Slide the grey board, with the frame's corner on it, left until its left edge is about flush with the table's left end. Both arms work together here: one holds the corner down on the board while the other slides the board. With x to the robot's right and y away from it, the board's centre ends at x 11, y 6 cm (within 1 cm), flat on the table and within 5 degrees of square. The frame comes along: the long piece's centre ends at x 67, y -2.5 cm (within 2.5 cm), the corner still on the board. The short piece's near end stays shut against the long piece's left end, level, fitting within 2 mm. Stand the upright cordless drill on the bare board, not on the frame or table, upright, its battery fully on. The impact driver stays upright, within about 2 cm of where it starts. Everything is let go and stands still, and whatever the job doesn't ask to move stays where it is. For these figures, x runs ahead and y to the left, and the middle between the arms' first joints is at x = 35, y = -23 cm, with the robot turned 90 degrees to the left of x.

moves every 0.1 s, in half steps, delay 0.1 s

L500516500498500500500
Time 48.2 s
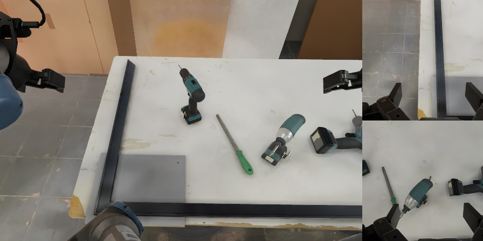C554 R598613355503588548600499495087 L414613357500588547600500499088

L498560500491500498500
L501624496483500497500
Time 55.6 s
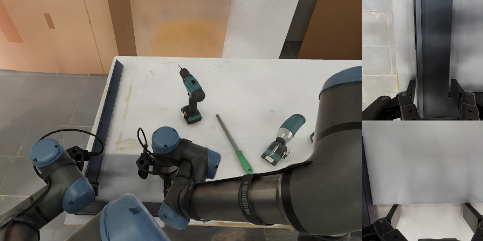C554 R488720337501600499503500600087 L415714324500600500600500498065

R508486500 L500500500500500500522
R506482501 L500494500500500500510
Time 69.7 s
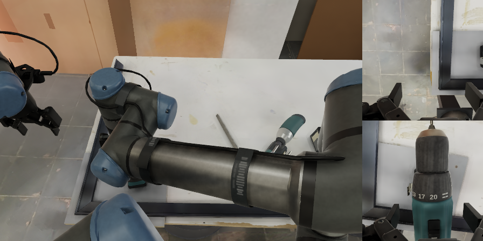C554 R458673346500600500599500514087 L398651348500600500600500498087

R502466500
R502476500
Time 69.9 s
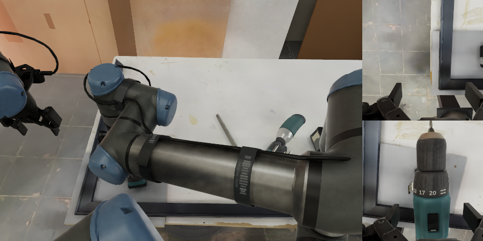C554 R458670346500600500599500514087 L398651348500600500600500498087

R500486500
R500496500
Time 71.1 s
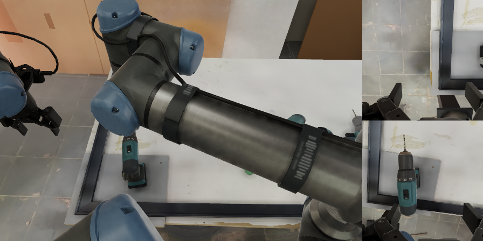C554 R474631352500600500599500514087 L398651348500600500600500498087

R510482500
hold
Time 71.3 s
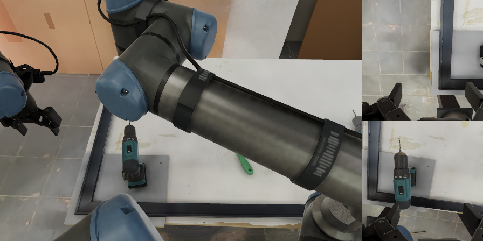C554 R476629352500600500599500514087 L398651348500600500600500498087

hold
hold
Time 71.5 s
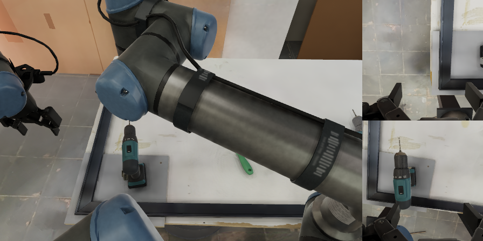C554 R476629352500600500599500514087 L398651348500600500600500498087

hold
hold
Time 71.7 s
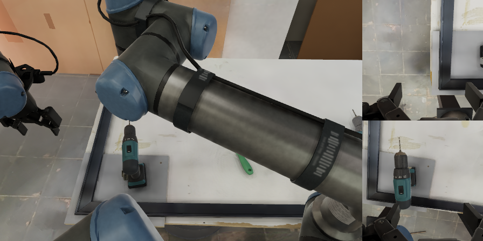C554 R476629352500600500599500514087 L398651348500600500600500498087

hold
hold
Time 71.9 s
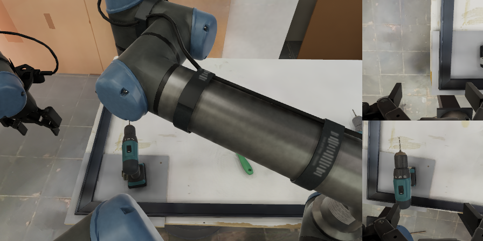C554 R476629352500600500599500514087 L398651348500600500600500498087

hold
hold
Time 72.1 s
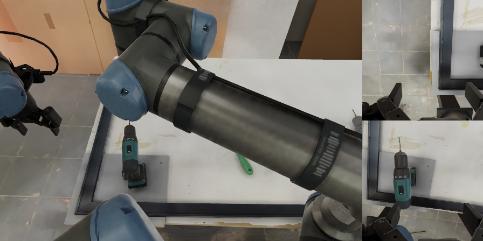C554 R476629352500600500599500514087 L398651348500600500600500498087

hold
hold
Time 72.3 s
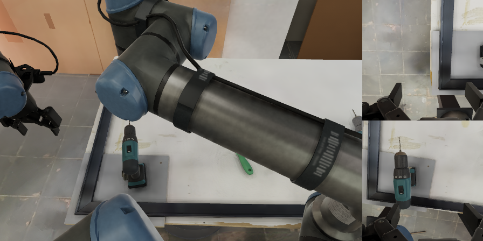C554 R476629352500600500599500514087 L398651348500600500600500498087

hold
hold
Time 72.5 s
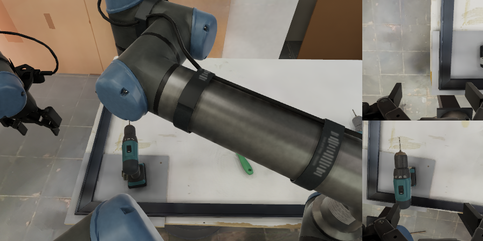C554 R476629352500600500599500514087 L398651348500600500600500498087

done
